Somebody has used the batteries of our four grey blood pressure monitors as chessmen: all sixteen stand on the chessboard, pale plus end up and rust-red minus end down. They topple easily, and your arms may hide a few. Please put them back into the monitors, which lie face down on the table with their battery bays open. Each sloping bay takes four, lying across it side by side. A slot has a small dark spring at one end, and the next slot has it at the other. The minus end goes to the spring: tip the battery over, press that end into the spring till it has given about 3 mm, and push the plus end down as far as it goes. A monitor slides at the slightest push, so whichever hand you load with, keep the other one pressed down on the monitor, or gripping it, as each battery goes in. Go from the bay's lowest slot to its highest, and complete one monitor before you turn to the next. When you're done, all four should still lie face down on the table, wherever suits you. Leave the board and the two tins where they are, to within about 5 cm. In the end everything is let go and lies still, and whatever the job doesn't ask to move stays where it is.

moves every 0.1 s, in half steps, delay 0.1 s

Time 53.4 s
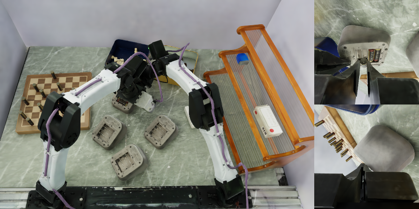C558 R482722413429569511562569463000 L483720399520595522451529418013

R683794437453520394500 L504504502501500497490
R683794437453518394500 L509506503
R683792437453518394500 L509514503
R683794437453518394500 L508522504499502498490
R683794437453518394500 L508526504497502499490
R683794437453518394500 L508528504
R683794437453518394500 L508524504
R683794437453518394500 L508518504499502498490
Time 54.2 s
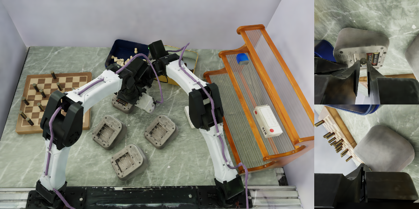C558 R482722413429569511562569463000 L483724399518596520451527417013

R683794437453518394500 L508512504
R683794437453518394500 L507512503
R683794437453518394500 L507508503
R683794437453518394500 L506506501
R683794437453518394500 L506506501
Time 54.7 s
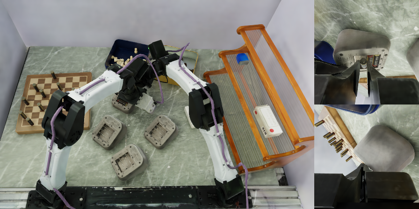C558 R482722413429569511562569463000 L483725399518596520451526417014

R683794437453518394500 L504506499
R683792437453518394500 L504506499
R683794437453518394500 L503504501
R683794437453518394500 L503504501
R683794437453518394500
R683794437453518394500
R683792437453518394500
